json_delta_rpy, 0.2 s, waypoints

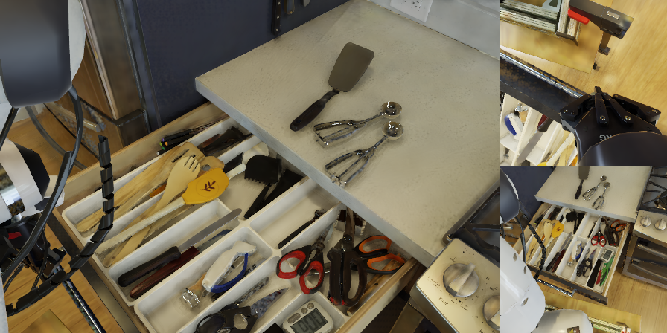R 173 340 -101, -10 -21 -97, -29 94 -18, 0. Camera 109 -211 660, 51 43 -74, 64 -77 0

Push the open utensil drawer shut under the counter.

{"arm": {"position": {"x": 67.2, "y": -13.3, "z": 4.2}, "rotation": {"roll": 1.7, "pitch": -4.4, "yaw": -1.7}}}
